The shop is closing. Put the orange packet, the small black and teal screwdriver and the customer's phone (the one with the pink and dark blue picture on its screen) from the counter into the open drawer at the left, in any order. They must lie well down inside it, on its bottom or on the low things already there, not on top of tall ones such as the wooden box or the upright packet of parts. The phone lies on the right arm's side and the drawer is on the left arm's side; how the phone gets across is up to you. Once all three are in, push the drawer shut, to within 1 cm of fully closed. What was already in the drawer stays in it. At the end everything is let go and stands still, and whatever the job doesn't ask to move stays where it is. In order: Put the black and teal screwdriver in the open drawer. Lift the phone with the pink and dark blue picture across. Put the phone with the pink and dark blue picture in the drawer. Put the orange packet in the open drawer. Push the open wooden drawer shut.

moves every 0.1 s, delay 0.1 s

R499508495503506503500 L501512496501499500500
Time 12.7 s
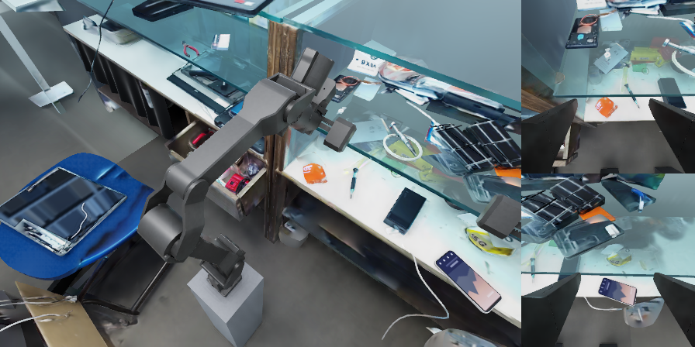C552 R620611309547568557577500436086 L536612376548568555575500434087

R499515490506512507500 L502524492501498500500
R497526483512521511500 L503541485503497499500
R497533478515527514500 L503551482504495498500
R497539474518531515500 L505559480505495497500
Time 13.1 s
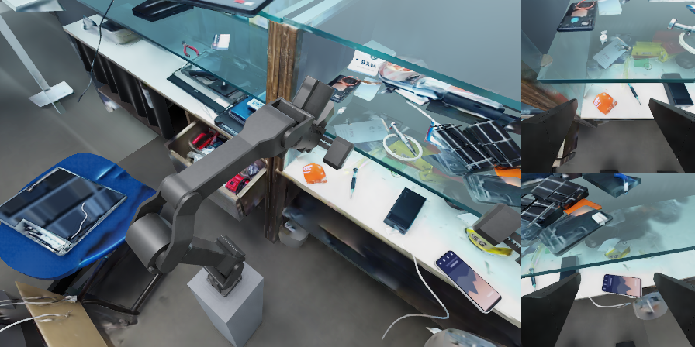C552 R619619303552567553561514422086 L536624372547566559577502436087

R496539473520532515500 L506561480504496497500
R496540473521531514500 L513560484505497496500
R496539474522531513500 L520559489505497495500
R497540477523531512500 L533550501505498495500
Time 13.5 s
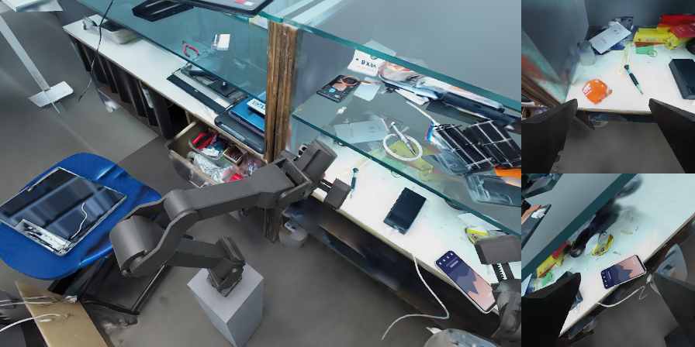C552 R617635292562565545517545412086 L540648365546560566580503441087

R498541479524530512500 L544542509504499496500
R503544488526528512500 L549527517503500496500
R507546496528527511500 L548520520503500497500
R512547508528524510500 L538512517502500498500
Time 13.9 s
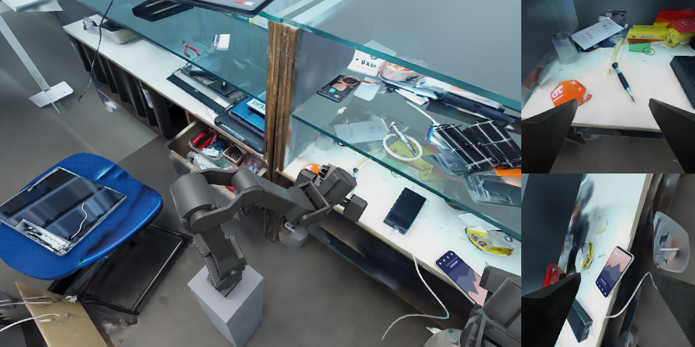C552 R617652285570561538474571434086 L556664369549553569581502442087

R515548515527520510500 L527509512
R512536514521514507500 L513505506
R509525510515510505500 L504501503
R505510506508505502500
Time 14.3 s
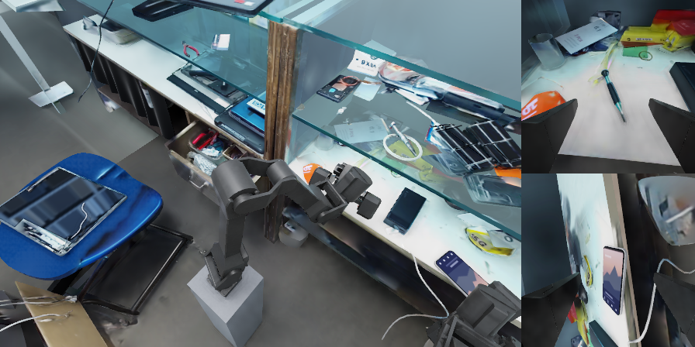C552 R622669289573556538453583469086 L566667373549552570581501442087

R502504501503502501500
hold
hold
hold
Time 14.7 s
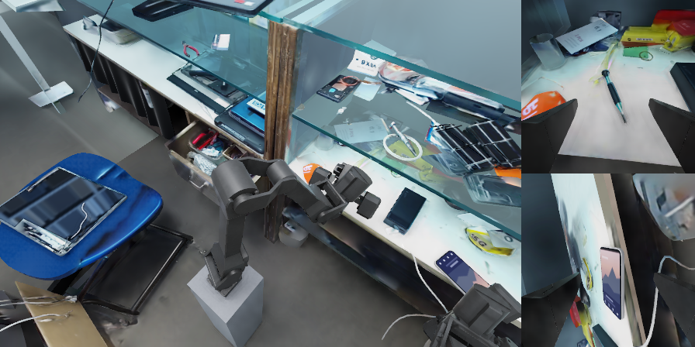C552 R622671290574556538450583475086 L566667373549552570581501442087

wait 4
L505505505500500500492
L510511512500499500492
L516514517500500500488
L519516519499500501489
L516514516499500501491
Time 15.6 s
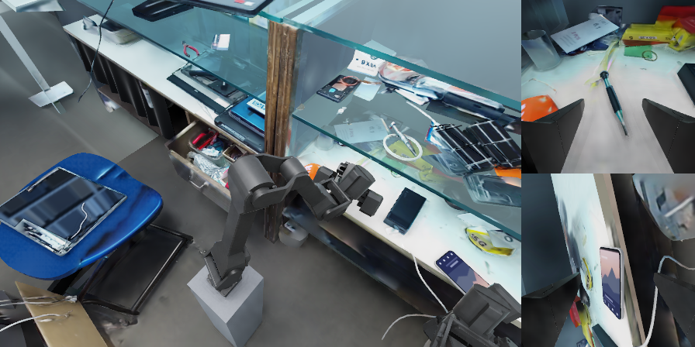C552 R622671290574556538450583475086 L570671378549553570582501442066

L512511512
L505506506
L502502502
hold
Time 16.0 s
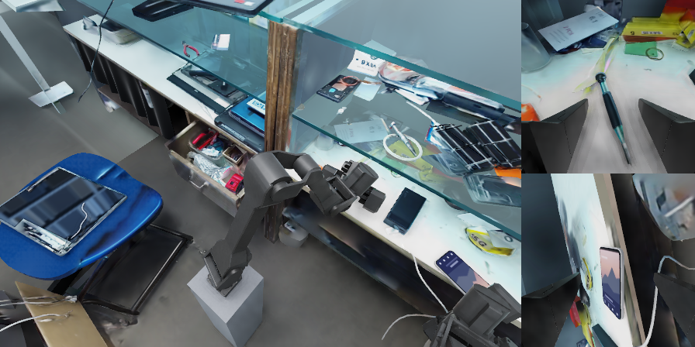C552 R622671290574556538450583475086 L574675382548554569582502442061

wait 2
L500502500500500500494
L500504501500500500494
L501504501
hold
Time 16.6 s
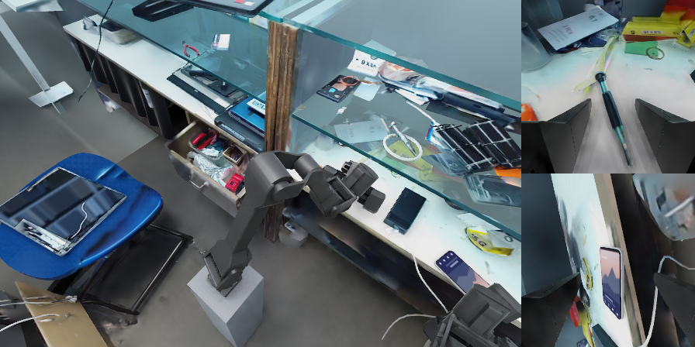C552 R622671290574556538450583475086 L574676382548554569582501442054

L500503500
L500503500
L500503501
L500503500
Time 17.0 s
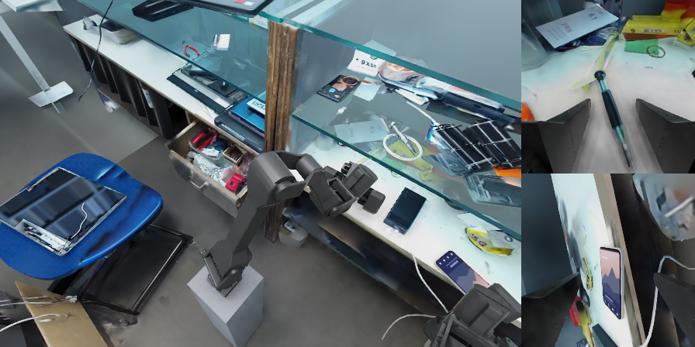C552 R622671290574556538450583475086 L574677382548554569582501442054

L500503500
L500504500
L501505499
L500504500
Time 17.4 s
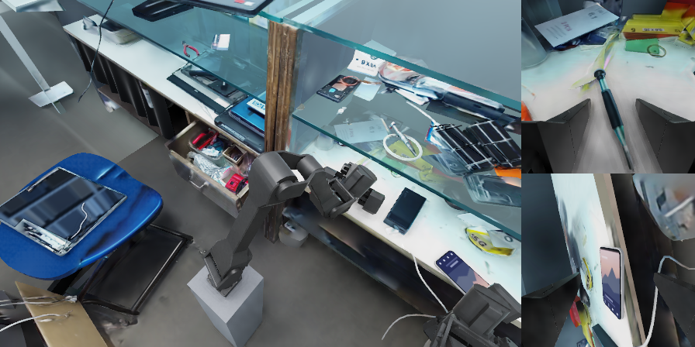C552 R622671290574556538450583475086 L574678382549553570582501442054

L500500500
L500500500
L500500499
L499500499
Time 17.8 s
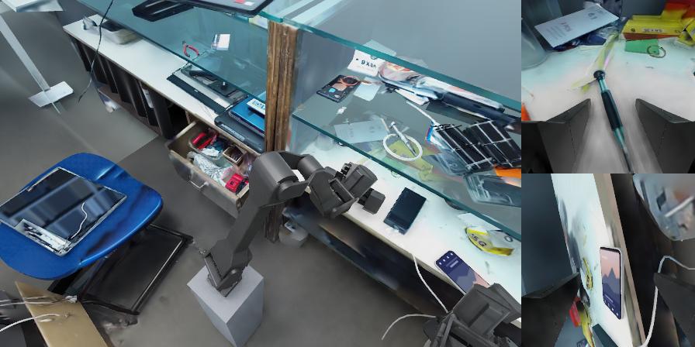C552 R622671290574556538450583475086 L575678382549553570582501442054

hold
hold
hold
L499500499500500500483
L500500499500500500483
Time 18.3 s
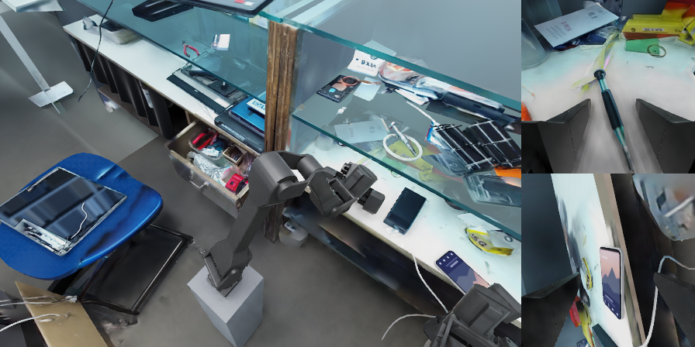C552 R622671290574556538450583475086 L574678382548553569582501442049

L500501499500500500460
L500500500500500500470
L500500501500500500478
L500499501500500499490
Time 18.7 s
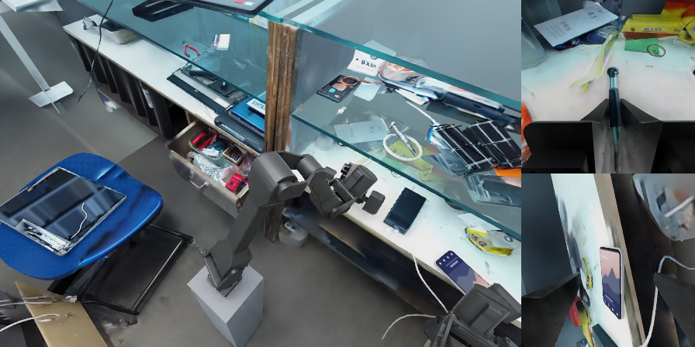C552 R622671290574556538450583475086 L574678382548553569582501442011

L500499500500500500490
L500500500500500500490
L498492495
L494486491
L496489494
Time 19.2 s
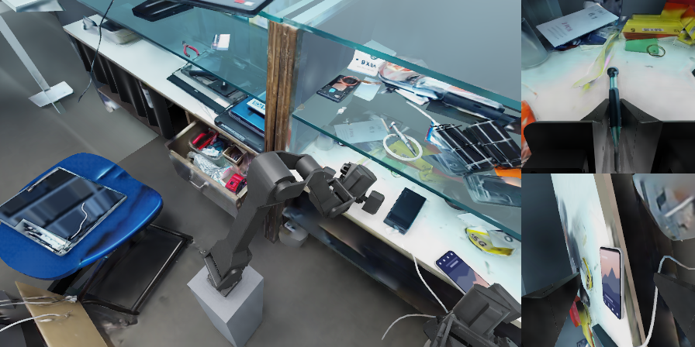C552 R622671290574556538450583475086 L573677381549553569581501442011

L499496498
hold
hold
hold
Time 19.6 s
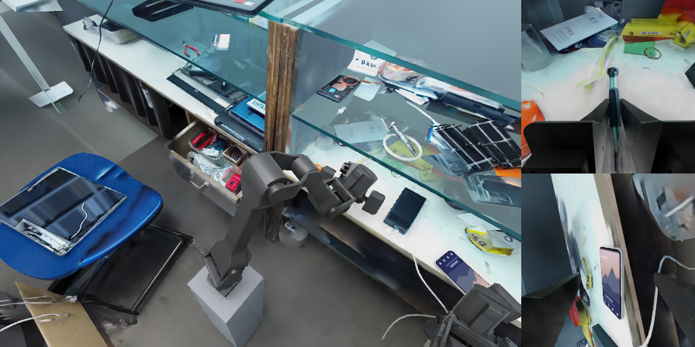C552 R622671290574556538450583475086 L573675380549553569581501442011

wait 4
R508505507502499495484 L494493492
R516510513505500489484 L488487483499501500490
R520511515506500488488 L478478470497502499490
R521508513505500490500 L471473464496502500490
R519509509503500493495 L457477469496502504490
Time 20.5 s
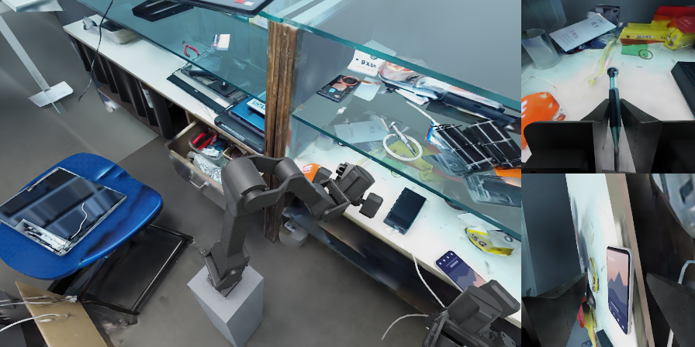C552 R629674295580544541461590480064 L567668372550554567581499441011

R516507509503500494500 L445484478495503509490
R509504506502500497460 L437497495493501513490
R503501502500500499460 L437505506492500515490
R500500500500500500460 L436510512490497514490
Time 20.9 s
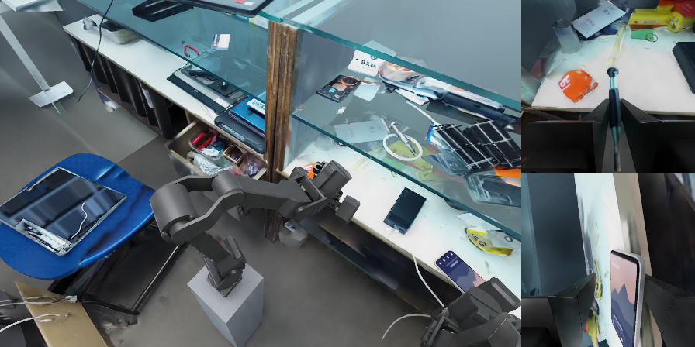C552 R634677298582537543467593483039 L545662366544566561579504439011

R500500500500500500471 L436510512490496513490
R500499500500500500491 L437510513488493510490
R500500501500500500492 L437511515488491509490
R500500500500500500492 L439511519488490507490
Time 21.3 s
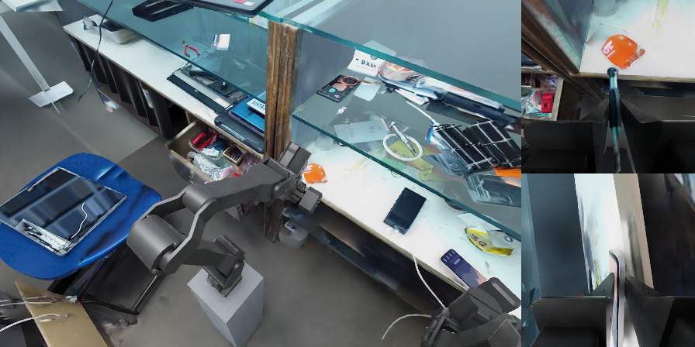C552 R634676298582537543468593483007 L519666371527581552583508445011

R500501500500500500492 L441512523488491506490
L443513528488492505490
L446514531489493504490
R499491498 L449515536490497504490
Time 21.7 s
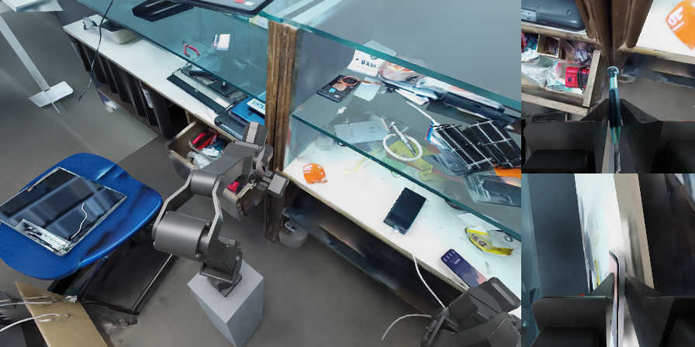C552 R634676298583537543468593483007 L496671380515590541589505455011

R497482498 L452515539491500504490
R493477496500500500493 L454516542491503503490
R491472496500500500494 L456517543491505502490
R488470494500500500494 L459516541492507501490
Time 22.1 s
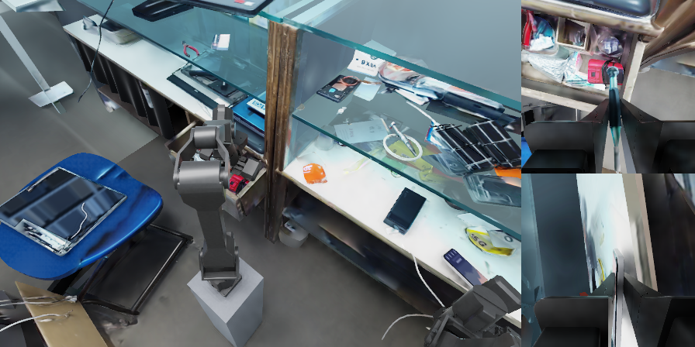C552 R632670297582538543467593481006 L477677395511595528589503454011

R485469492 L461514538493508501490
R486473493 L471510529495507500490
R489478494 L480507520497505499490
R494487497 L491504509
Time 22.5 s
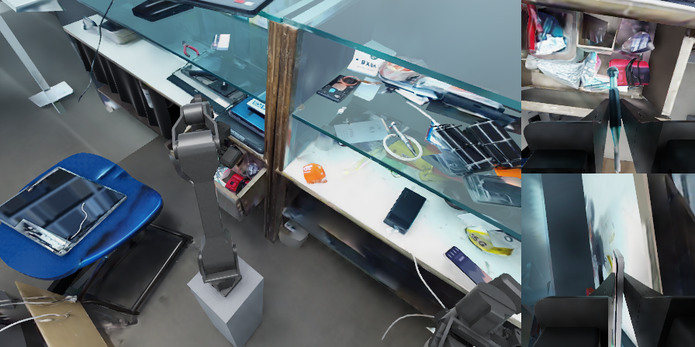C552 R627660294582539543467592480006 L464683409514598517584498445011

R499494499 L498502503
R501498500
R501497501
R500498501
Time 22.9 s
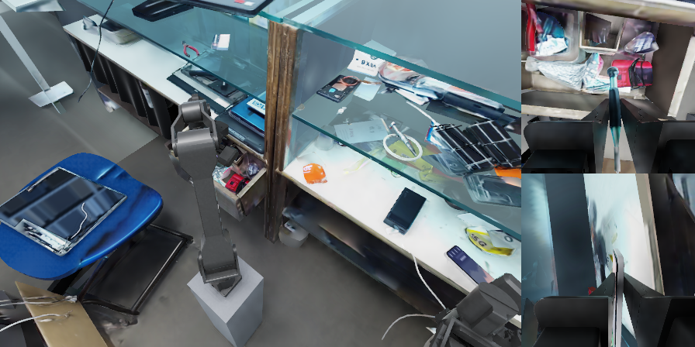C552 R626658293582538543467592481006 L463684410515598516583497444011

R500498501
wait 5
L502509504500502500490
L504518510500504500490
L505530514500505500490
L507534517501506500490
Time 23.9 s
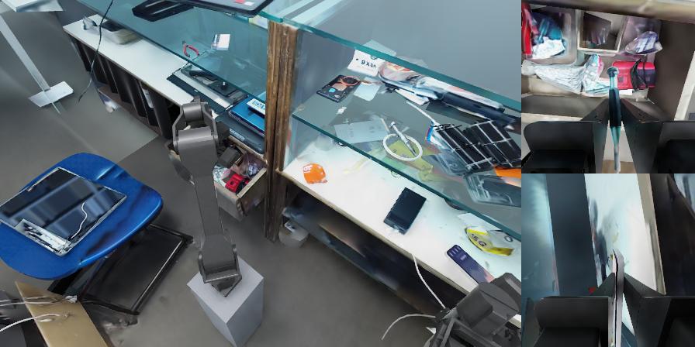C552 R626657293582538543467593481006 L464689412515598516581497442011

L505536512501505500490
L504535508500503499490
L501532504
L501531502
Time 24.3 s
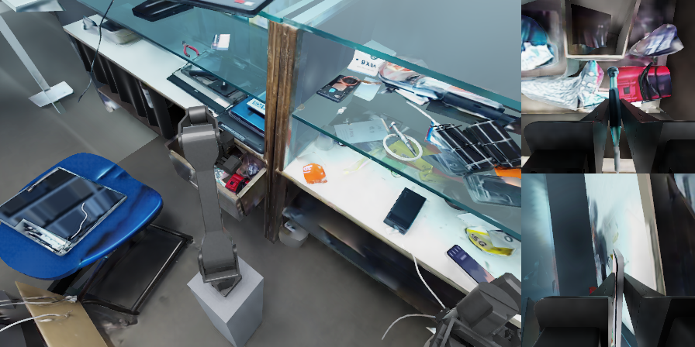C552 R626657293582538543467593481006 L465703417517597516578497437011

L502528502504500498490
L503525504506500495490
L504521504507500494490
L504516504508500494490
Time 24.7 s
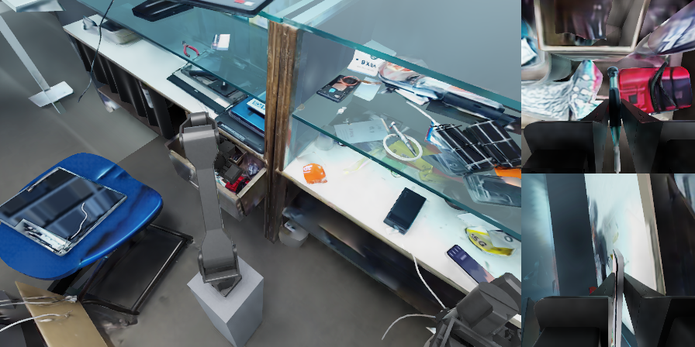C552 R626657293582538543467593481006 L466714418521596521578497437011

L502509502505500496516
L501503501502500498516
L500499501500500500515
hold
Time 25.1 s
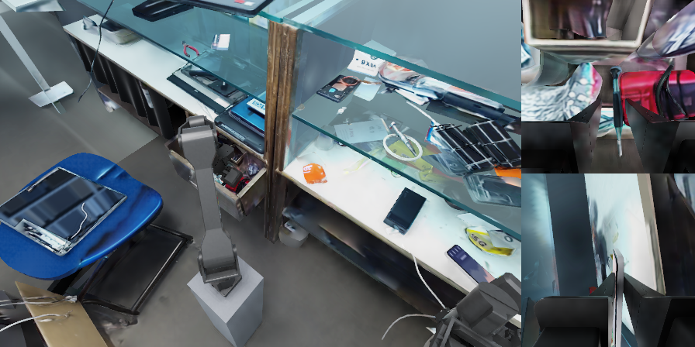C552 R626657293582538543467593481006 L467717418525593526578496437028

hold
hold
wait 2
R490500508504495501494 L499489500
R479500515508490503494 L499477499
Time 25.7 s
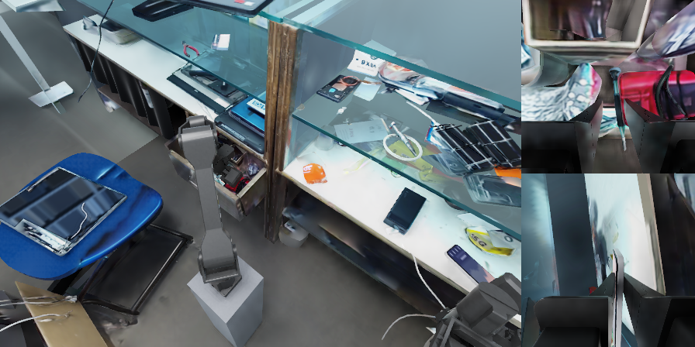C552 R625657294582537544467593481006 L467716418525593526578496437025

R466499524511484506494 L498467496500499501500
R459499529513481508494 L498464494499498501500
R455499532514480509494 L498460486496494503500
R455500532514479509494 L497455480493492505500
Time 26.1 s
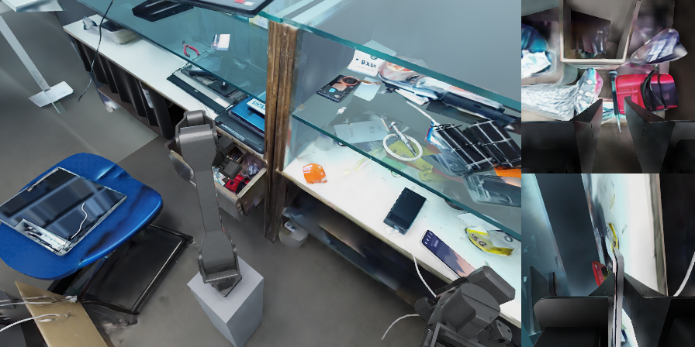C552 R612657304567535565463592489006 L467703417523594526579497438025

R455499532513479510494 L500454473493488505505
R455500531511479511494 L504455470495485505505
R454501531510480512494 L516460463500478499518
R455501530509480512494 L526464458504473494515
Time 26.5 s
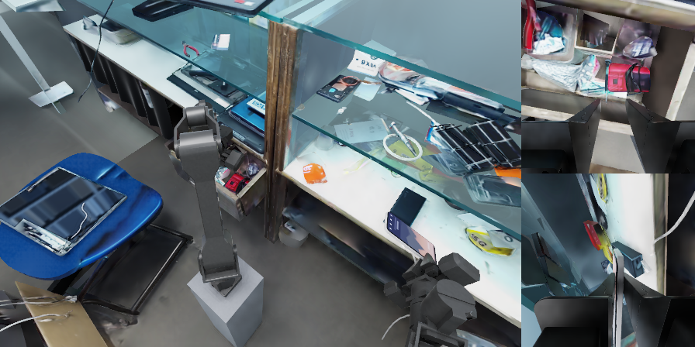C552 R594657317541529587452587493006 L467685407512597523589499454034

R454502531508480512494 L533469454506471489522
R455500531508480512494 L536470454507472487514
R454501531507480513494 L537470455507475484520
R454502531506480513494 L538469457506478482511
